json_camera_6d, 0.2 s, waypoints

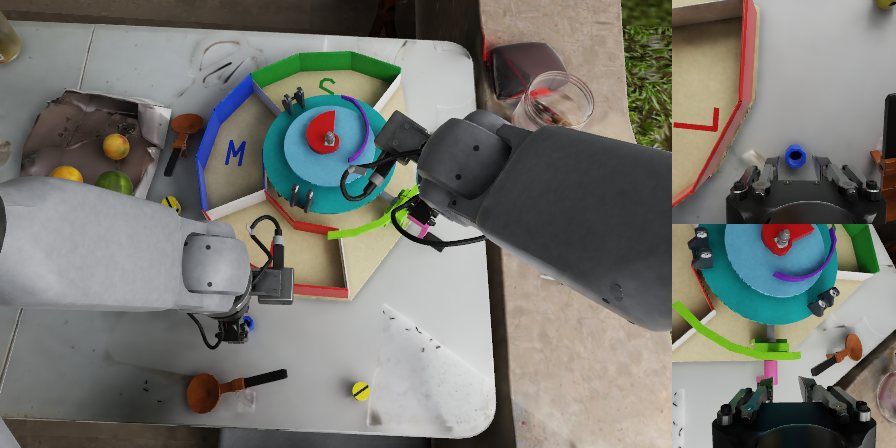R 129 -38 807, 3 5 100, 57 -82 2, 28. L -142 153 880, -1 37 93, 0 93 -37, 36. Camera 896, 0 -37 -93
{"right": {"position": [0.129, -0.038, 0.807], "rotation": [-0.822, -0.567, 0.049, 0.569, -0.822, 0.025], "gripper": 0.028}, "left": {"position": [-0.142, 0.153, 0.880], "rotation": [1.000, 0.000, 0.006, 0.002, 0.929, -0.370], "gripper": 0.036}}

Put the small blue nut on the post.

{"right": {"position": [0.129, -0.038, 0.807], "rotation": [-0.822, -0.567, 0.050, 0.569, -0.822, 0.024], "gripper": 0.027}, "left": {"position": [-0.141, 0.155, 0.885], "rotation": [1.000, 0.000, 0.003, 0.002, 0.929, -0.370], "gripper": 0.035}}
